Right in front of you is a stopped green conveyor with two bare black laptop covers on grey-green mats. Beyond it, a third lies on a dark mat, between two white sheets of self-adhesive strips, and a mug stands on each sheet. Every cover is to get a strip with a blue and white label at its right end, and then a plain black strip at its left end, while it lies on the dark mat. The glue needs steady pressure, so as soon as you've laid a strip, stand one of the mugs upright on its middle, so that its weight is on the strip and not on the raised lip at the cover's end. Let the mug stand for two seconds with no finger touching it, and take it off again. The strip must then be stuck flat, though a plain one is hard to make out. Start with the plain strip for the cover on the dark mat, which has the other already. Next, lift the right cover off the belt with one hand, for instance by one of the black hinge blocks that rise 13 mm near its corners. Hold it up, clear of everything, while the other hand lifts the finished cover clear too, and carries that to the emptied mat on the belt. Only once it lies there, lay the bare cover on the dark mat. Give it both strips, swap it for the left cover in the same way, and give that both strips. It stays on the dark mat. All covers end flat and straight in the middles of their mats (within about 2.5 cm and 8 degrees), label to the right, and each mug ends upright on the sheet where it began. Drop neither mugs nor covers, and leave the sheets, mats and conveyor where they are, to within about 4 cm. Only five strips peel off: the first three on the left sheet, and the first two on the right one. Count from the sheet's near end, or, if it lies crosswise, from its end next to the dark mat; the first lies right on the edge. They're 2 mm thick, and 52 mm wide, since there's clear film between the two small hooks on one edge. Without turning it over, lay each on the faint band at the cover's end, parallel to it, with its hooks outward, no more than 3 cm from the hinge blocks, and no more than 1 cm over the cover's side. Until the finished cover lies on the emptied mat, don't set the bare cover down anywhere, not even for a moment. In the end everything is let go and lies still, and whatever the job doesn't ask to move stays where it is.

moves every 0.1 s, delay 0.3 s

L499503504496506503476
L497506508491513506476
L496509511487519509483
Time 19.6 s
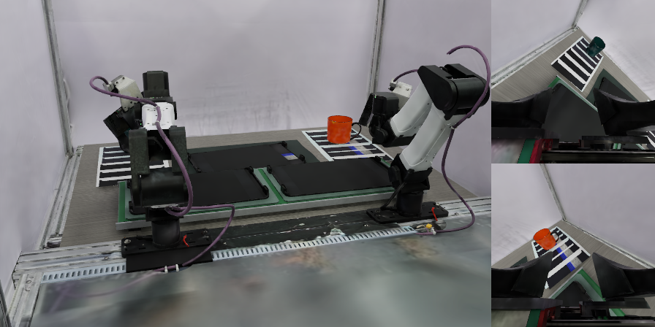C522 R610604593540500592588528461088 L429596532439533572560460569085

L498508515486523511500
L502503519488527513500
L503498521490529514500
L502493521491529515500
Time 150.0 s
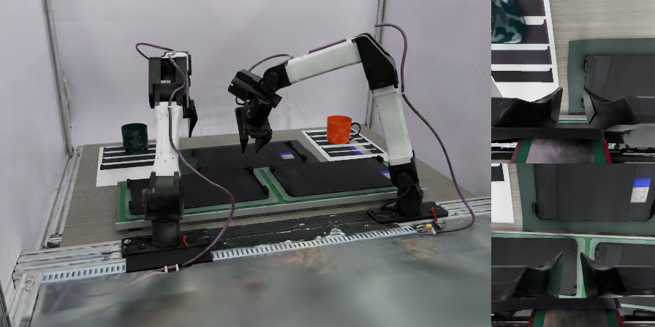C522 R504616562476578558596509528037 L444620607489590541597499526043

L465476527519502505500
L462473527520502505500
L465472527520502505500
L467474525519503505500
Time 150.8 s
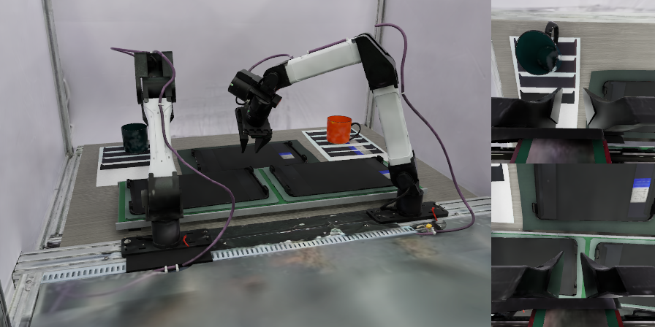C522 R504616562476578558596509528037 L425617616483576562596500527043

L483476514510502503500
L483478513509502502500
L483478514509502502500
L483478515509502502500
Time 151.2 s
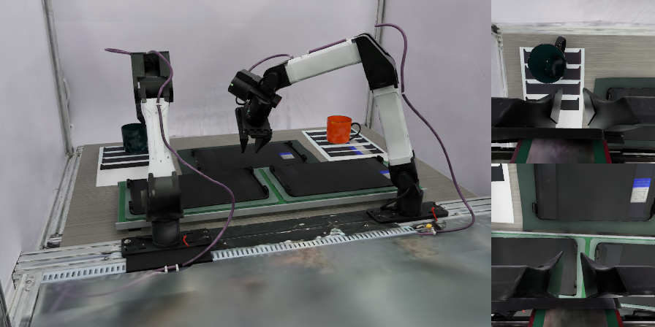C522 R504616562476578558596509528037 L421616618482573566597500526043

L483478516509502503500
L484480516508502503500
L487485514507501502500
L489489513506501502500
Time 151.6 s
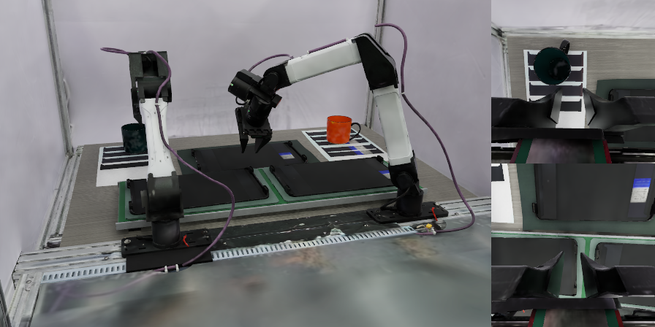C522 R504616562476578558596509528037 L418614619482571568597499526043

L491493511504501502500
L491494510504501502500
L491494510504501501500
L491495510504501501500
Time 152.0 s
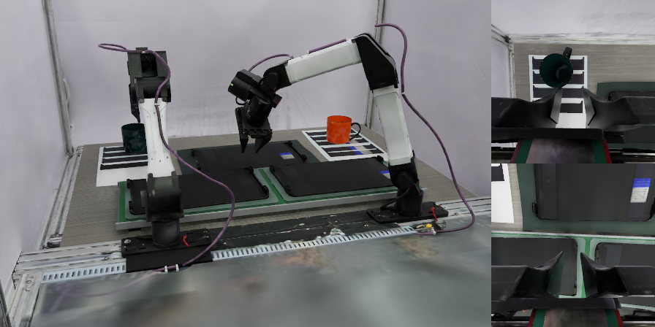C522 R503616562476578558596509528037 L417611620482569570597500526043

L492496509504501501500
L494500507
L498503504
L501503502
hold
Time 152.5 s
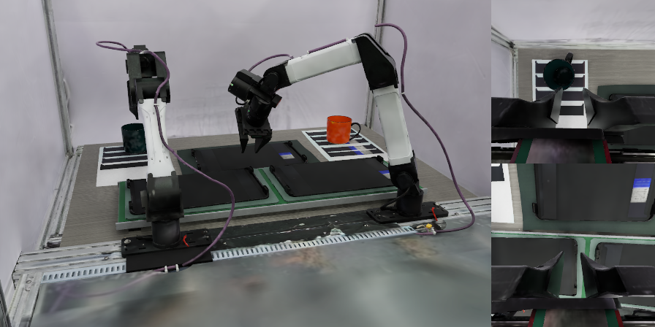C522 R503616562476578558596509528037 L415609622481566573597500525043

L501498500
hold
hold
hold
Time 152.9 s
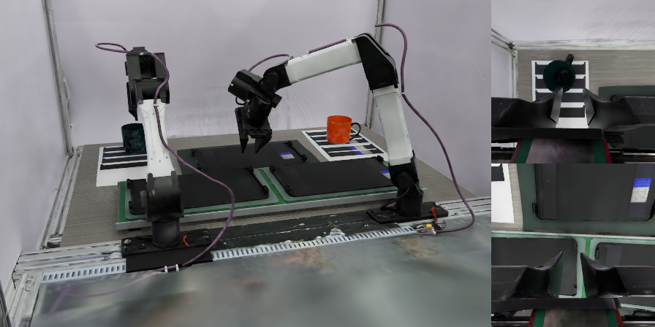C522 R503616562475578558596509528037 L415610623482566573597500525043

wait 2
L499503509
L497506518
L495516526
L495530523496500499500
L498537513493500498500
L500537505493500498500
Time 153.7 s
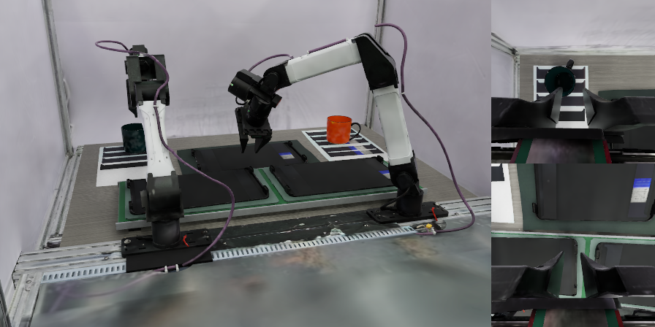C522 R503616562475578558596509528037 L413607629480562576597500525043

L502530500494500499500
L502522499496500499500
L502521500
L502523500
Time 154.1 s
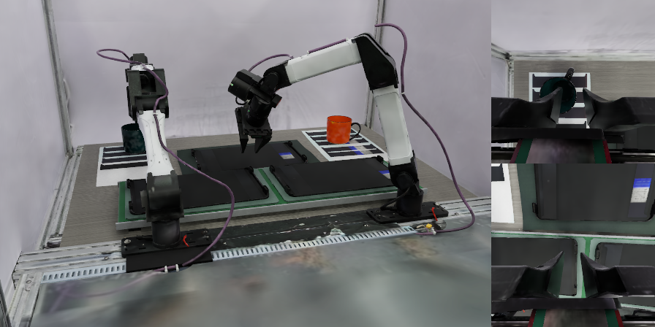C522 R503616562475578558596509528037 L411617633481564574597500525043

L502525500497500499500
L502527500497500499500
L502527500497500499500
L502526500
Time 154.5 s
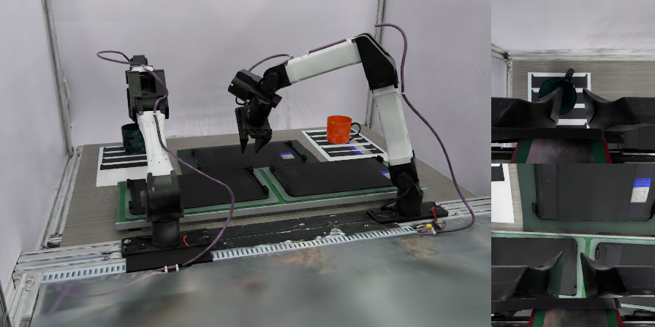C522 R503616562475578558596509528037 L411618634481564574597500525043

L502524500
L502521499497499499500
L502519499497500499500
L502517498497500499500
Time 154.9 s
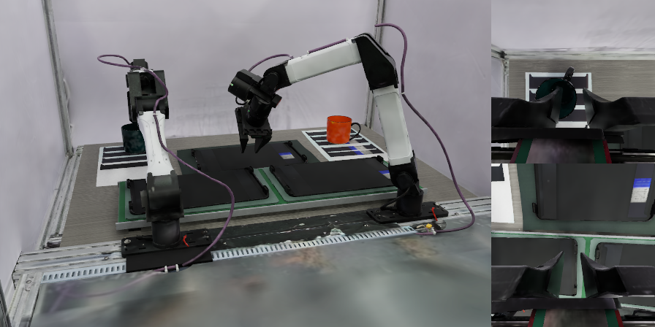C522 R503616562475578558596509528037 L411621634481564574597500525043

L502517498497499499500
L503517498497500499500
L502516497497499499500
L502513498
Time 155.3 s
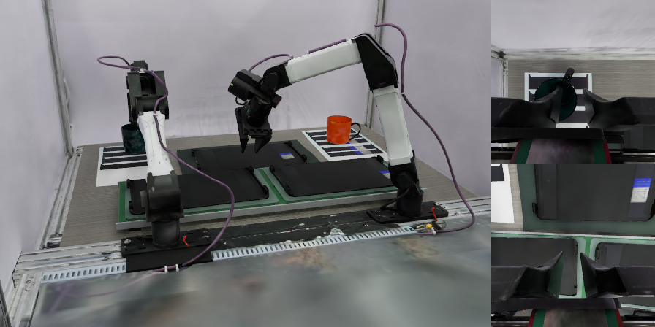C522 R503616562475578558596509528037 L411622634481564574597500525043

L502506499
hold
L501496501
L501496501
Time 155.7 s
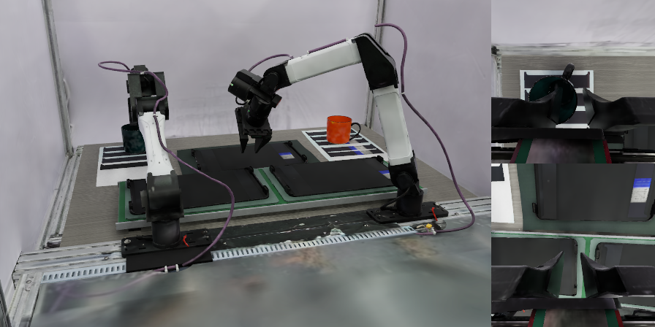C522 R503616562475578558596509528037 L411627633482567572597500525043

L500497500
L499496500
L499497500
L499497500
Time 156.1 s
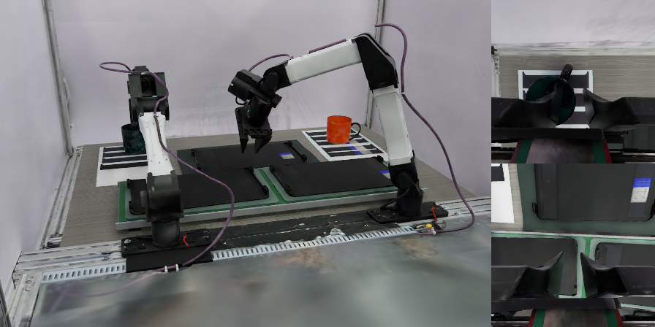C522 R503616562475578558596509528037 L412627634482566572597500524043

L499497500
L499497500
L499497500
L499497500
L499497500
L500497500
L500497500
L500497500
L500497500
L500497500
L500497500500501500460
L500497500500501500460
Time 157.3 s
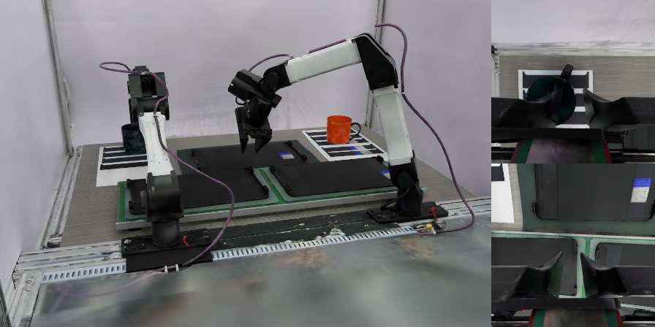C522 R503616562475578558596509528037 L412627634481566572597500525043

L500497500500501500471
L500498500500500500492
L500498500500500500492
L500498500500501500492
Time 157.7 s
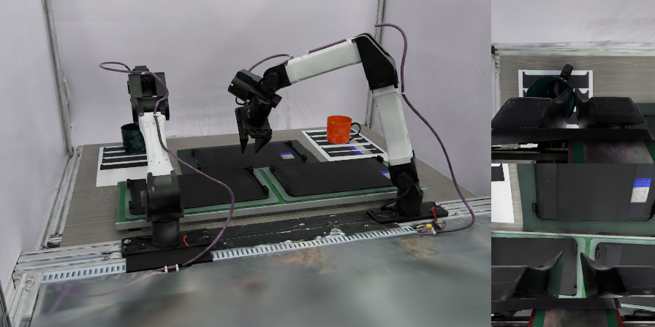C522 R503616562475578558596509528037 L412626634481566572597500525009

L500485499
L500472498
L499452499504500501492
L499438501509500503492
L514442494506500502492
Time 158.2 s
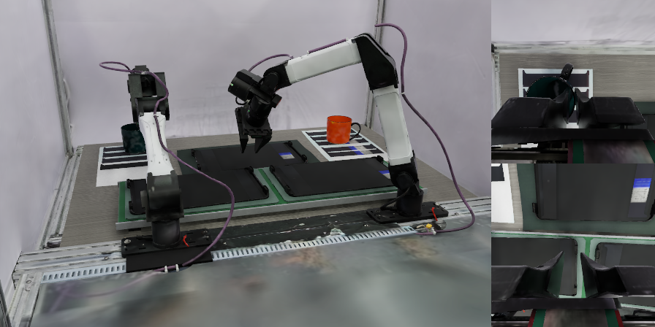C522 R503616562475578558596509528037 L412625632482569570597500525009

L530442487502500501492
L543444485503500501492
L550445486506500502492
L550452487508500502492
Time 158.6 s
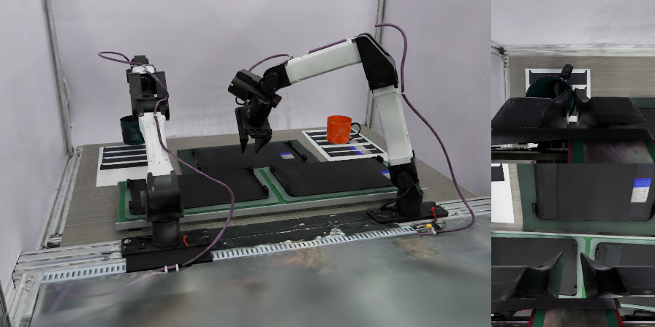C522 R503616562475578558596509528037 L416618630483571568597500525009

L529460493509498502492
L522468498510496503492
L522475498510495503492
L528480492509495503492
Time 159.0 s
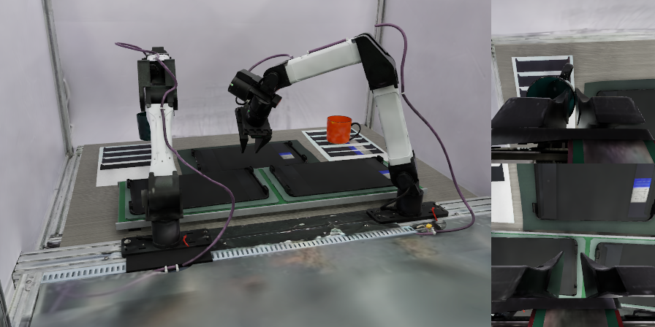C522 R503616562475578558596509528037 L434611624487573567598499520009

L523475496510496503492
L529467499512498503492
L530464501514497503492
L532468496513496503492
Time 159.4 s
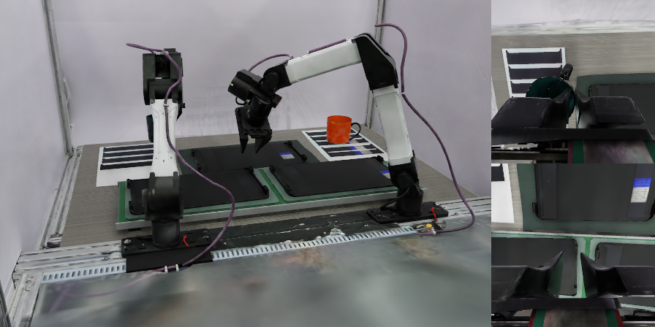C522 R503616562475578558596509528037 L441615620485575564598501522009

L523471497511496502492
L526472497511496502492
L526474497511496502492
L531477492510495502492
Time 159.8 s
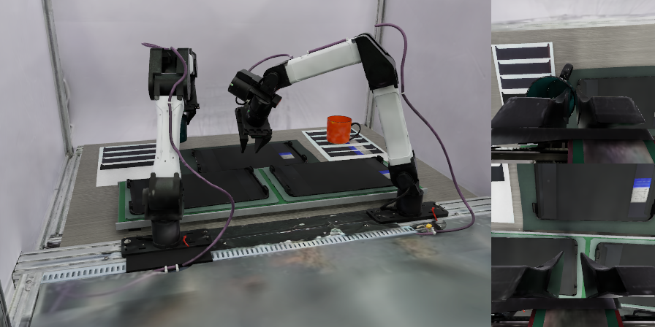C522 R503616562475578558596509528037 L453613617485573566598501521009

L523476495510496502492
L527475496510496501492
L527475495511495501492
L531477492510495501492
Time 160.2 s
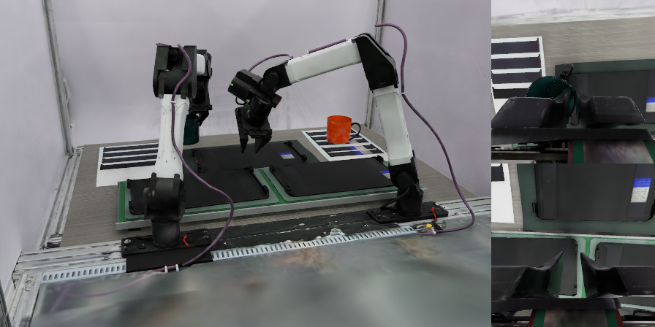C522 R503616562475578558596509528037 L463613614485573567598502521009

L523478494509495501492
L523487495509496501492
L517496496509495501492
L514501495509494502492
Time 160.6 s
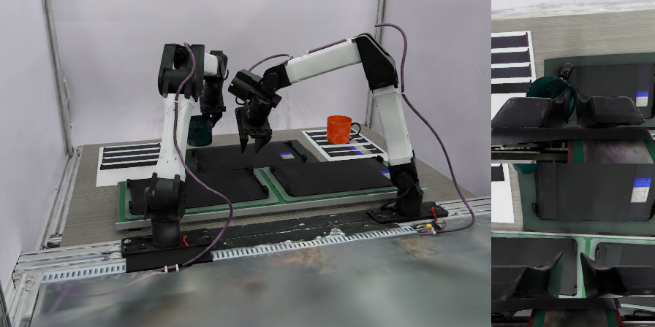C522 R503616562475578558596509528037 L475613611485572568598502520009

L506503499509494501492
L503500504510495501492
L497497508511496500492
L493495509510495501492
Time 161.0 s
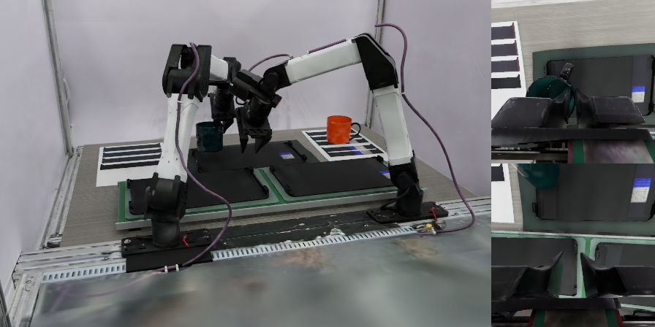C522 R503616562475578558596509528037 L482620607484573567598503521009

L493491509510496501492
L493487509509496501492
L494487508509496501492
L493487506508496501492
